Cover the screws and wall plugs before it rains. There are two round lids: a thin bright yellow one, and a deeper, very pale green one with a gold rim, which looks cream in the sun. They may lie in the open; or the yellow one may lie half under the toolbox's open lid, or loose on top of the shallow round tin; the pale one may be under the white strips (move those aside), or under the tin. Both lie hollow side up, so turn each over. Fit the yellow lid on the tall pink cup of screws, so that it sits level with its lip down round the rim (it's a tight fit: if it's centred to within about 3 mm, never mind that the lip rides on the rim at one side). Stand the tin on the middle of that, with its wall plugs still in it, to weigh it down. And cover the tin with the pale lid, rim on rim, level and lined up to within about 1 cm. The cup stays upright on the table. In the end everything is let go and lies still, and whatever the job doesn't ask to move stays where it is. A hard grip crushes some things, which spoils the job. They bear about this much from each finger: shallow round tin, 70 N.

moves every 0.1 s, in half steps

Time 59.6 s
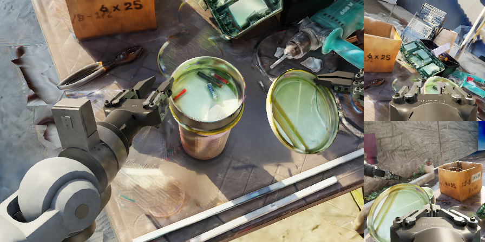C562 R548682368410528534539515591004e653610278 L490685369540539583589462475032e400643240

R445478527 L493486465501496464500
R437476532 L497484468503496466500
R450478523 L498490478502496476500
R451478526 L500490476500498476500
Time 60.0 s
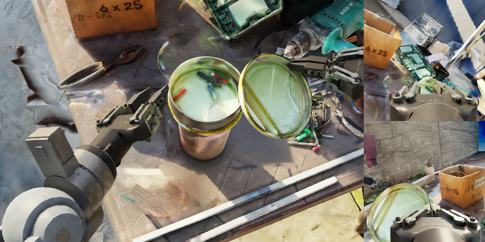C562 R537679373410528534539515591004e653627278 L489683364545529584580444476032e398647231

R445482531 L498482474503496470500e498526458
R451480526 L494490477502496476500e500524462
R453482528 L502492476502498474500
R445492531 L500480474503496470500
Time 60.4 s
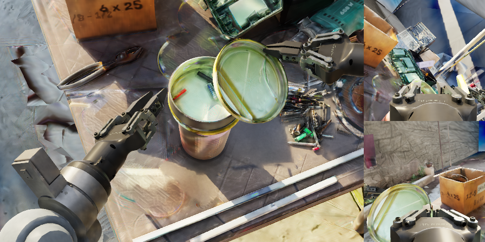C562 R527676378410527534539515591004e649641281 L488679359548517586568431476032e398651224

R452490524e466562525 L498492478500496478500
R455490526e463554527 L506486478502498476500
R455492528 L508482481502496474500
R453490526 L506490480500496476500
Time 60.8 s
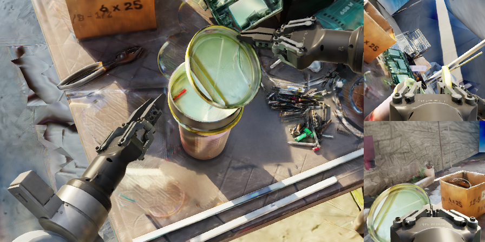C562 R517674383410527534539515591004e641652286 L488677355548508587556420477032e398653220

R472496515 L507490489501500486500
R479500512 L508494499501500492500
R479502512 L512492505501498490500
R477502512 L515492507501498490500
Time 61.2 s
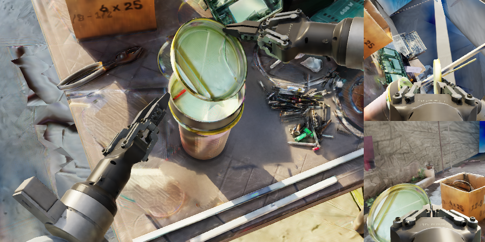C562 R512673386410527534539515591004e637656289 L491675355548504588550416477032e399655219

R481500510 L511496507501498492500
R485502509 L505496507501498494500
R485502507 L506498505501500494500
R487504507 L506496505
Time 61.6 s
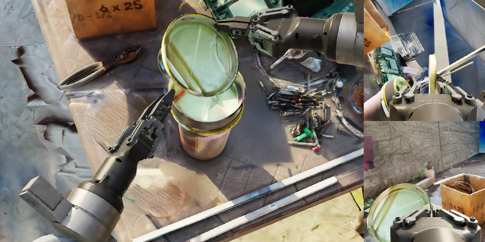C562 R509673387410526534539515591004e634658292 L492674356548502588546415476032e400657220

R487502507 L508498505501498494500
R489504507 L508498505501498494500e510516501
R494504503 L504500502
R498504500
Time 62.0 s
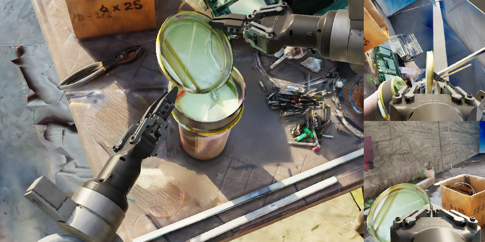C562 R507672388410526534539515591004e633658293 L493673357547500588544413476032e401659221

R500504500
hold
hold
R500504498
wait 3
L503500506
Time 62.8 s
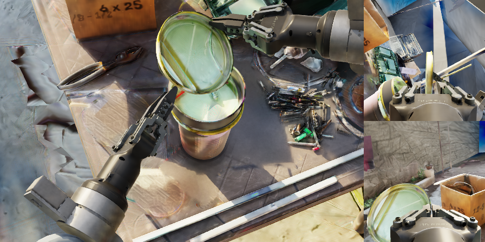C562 R507673389410527535539515591004e633658293 L493674357547500588544413476032e401659221

L507498511
L509496513
L507496513
L507498513
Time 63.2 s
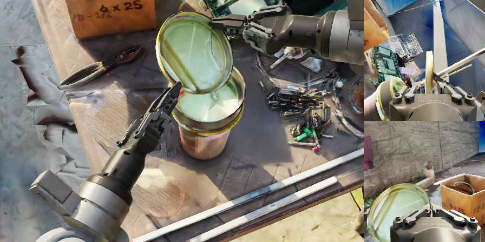C562 R507673388410527534539515591004e633658293 L495673359547500588544413477032e402660223

L507498515
L503498510500500500468
L502498504500500500468
L500498502500500500479
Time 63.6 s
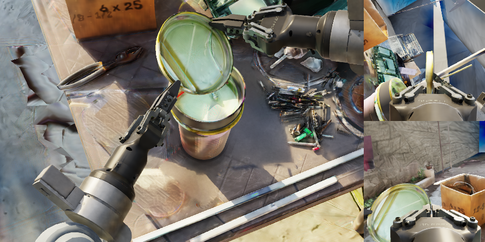C562 R507673388410527534539515591004e633658293 L495674360547500588544413477013e403661225

L500498502500500500488
L500498502500500500488
L500498500500500500488
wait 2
R500500500500498500516
R500500500500498500516
R504490498500500500513
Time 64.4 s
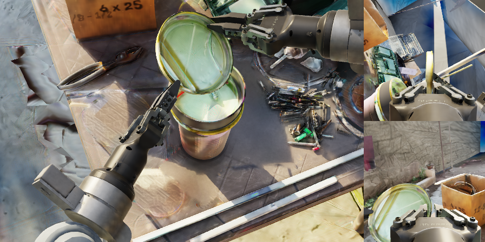C562 R507673388410527534539515591016e633658293 L495674361547500588544413477013e403661225

R510482497
R533474511
R552472527
R546480528
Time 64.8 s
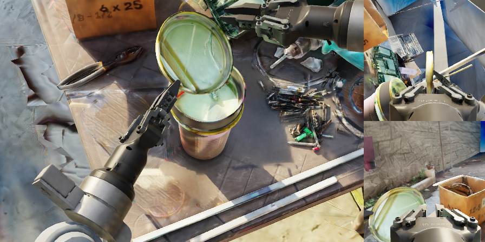C562 R514668390410527534539515591018e636655292 L495674360547500588544413477013e403660225

R548498527504502498540 L500498500517500532490
R556516523505502494540 L500498500534500563490
R558522526503506492540 L500502500529500559490
R555524509505506494540 L500506500529500557490
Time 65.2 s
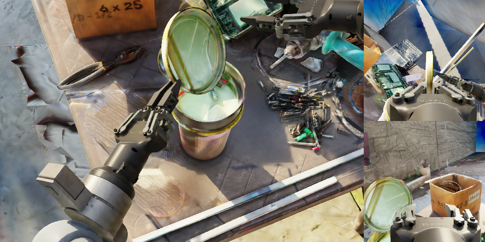C562 R524671394412529537541511590064e639651290 L496672361547500588572442462013e401656227

R557532493507504495540 L500504498536500566490e495488506
R553534489505504492533 L498506500531500559490e498494502
R550532483505504494518 L496508502529498559490
R552534477505502494507 L496508502534498567490
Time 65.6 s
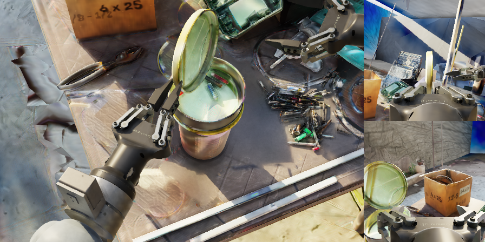C562 R535677392414531540544506590102e646645284 L496672361547499588588491453013e400654229

R548538476503502492500 L498506500531500559490
R546534476505504492500 L496506500529500559490
R549536470505504494500 L494508501534498567490
R543538470503502494500 L496504502531498559490e500496502
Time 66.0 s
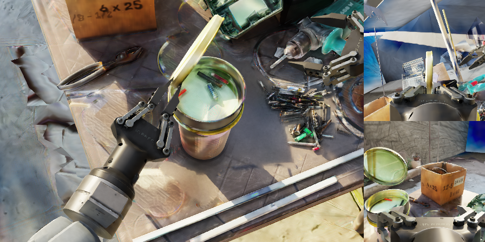C562 R545685387417533544547501588103e651636279 L496672360547499588581541457013e399649231

R522522484 L500506500536500570490e500496502
R505504494 L498504502544500584490
R500496500 L496504502548498591490
L496504502548498593490
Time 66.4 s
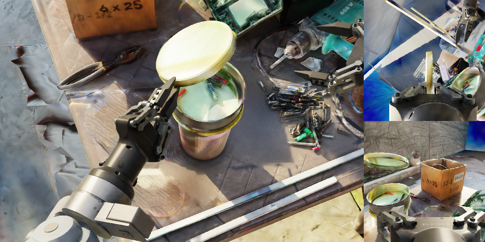C562 R546687385417534544547501588103e652633278 L495673361547500588538590480013e398646233

L510522497534500567490
R500496502 L523538494522500540490e512516517
L525556492515500532490e517528516
L517556494513500529490
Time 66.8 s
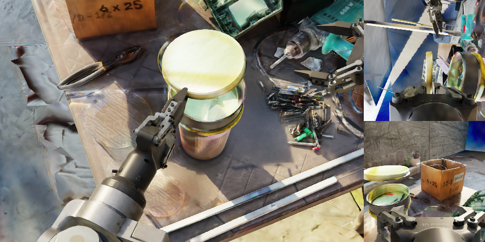C562 R546686385417534544547500588103e652633278 L500679359547499588507600497013e400647237

L510534497508500519490
L506532499503498508490
L504528498
L504534496
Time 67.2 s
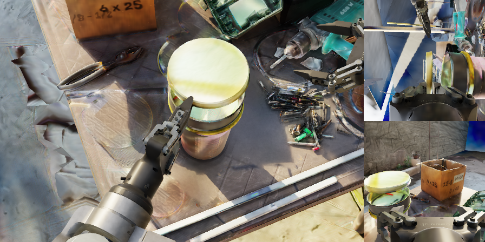C562 R546686385417534544547500588103e652633278 L501684359547499588501600500013e402649239

L500526500
L502522500
L502520498
L502522498
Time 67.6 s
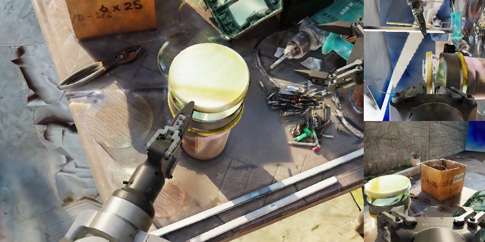C562 R546686385417534544547500588103e652633278 L502688359547499588501600500013e403650240

L502522498
L502518498
L500512500
L498506500
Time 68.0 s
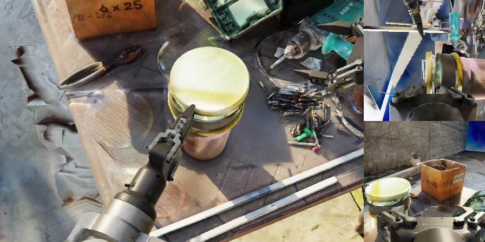C562 R546686385417534544547500588103e652633278 L502690359547500588501600500013e403651240

L500504500
L500504500
L500504498
L500504500
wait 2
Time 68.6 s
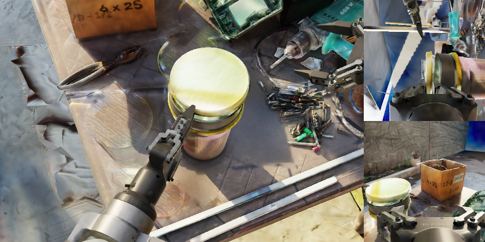C562 R546686385417534544547500588103e652633278 L502690359547500588501600500013e403651240

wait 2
L498504500
L496508500
L498510500
L500508500
L502506500
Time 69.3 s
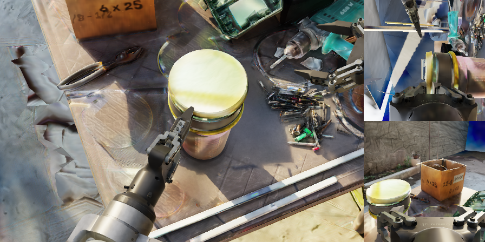C562 R546686385417534544547500588103e652633278 L502692359546500589501600500013e404652240

L500504500
L500504500500502500514
L500502500500502500511
L500502500500500502509
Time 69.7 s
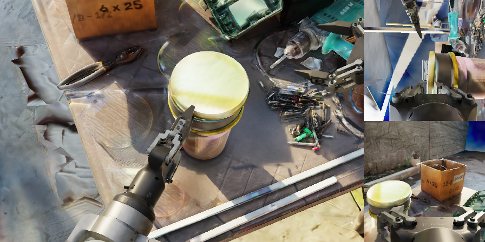C562 R546686385417534544547500588103e652633278 L502692359547499588501600501022e404652240

hold
L496504496
L495504491
L492504483
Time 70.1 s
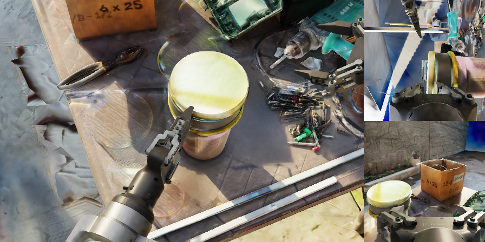C562 R546686385417534544547500588103e652633278 L501692358547500588500600500022e403652239

L490504479
L485502468
L481498462
L477490450500500498540
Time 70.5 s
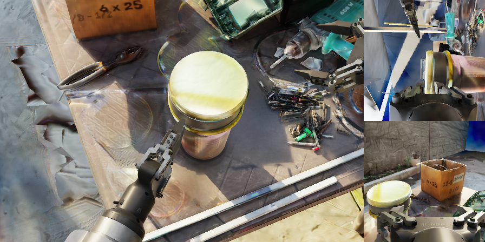C562 R546686385417534544547500588103e652633278 L497692352547500588500600500028e400650234

L477484446502500498540e477490446
L481484450502500500540e481490448
L492488473500500498540
L494486479500502498540
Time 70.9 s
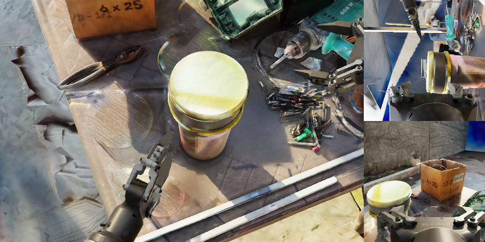C562 R546686385417534544547500588103e652633278 L494691344547500588500600500084e397648226

L490488477500502500527
L486488477502500500512
L494488481
L496490484
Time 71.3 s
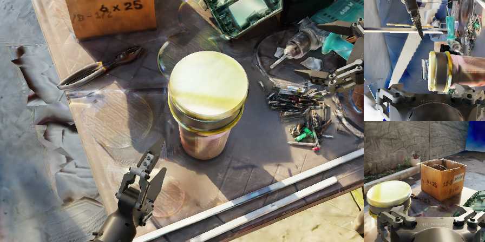C562 R546686385417534544547500588103e652633278 L491690340547500588500600500103e395646222

L496494484
L496494484
L495494486
L495492487
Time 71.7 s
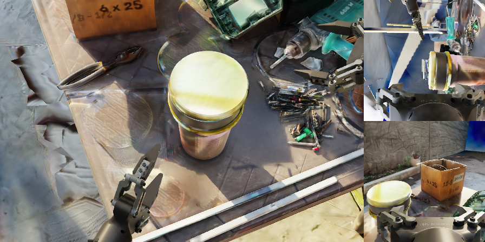C562 R546686385417534544547500588103e652633278 L490689337547500588500600500103e394645220

L499494492
L500494496
L502496498
L502496498
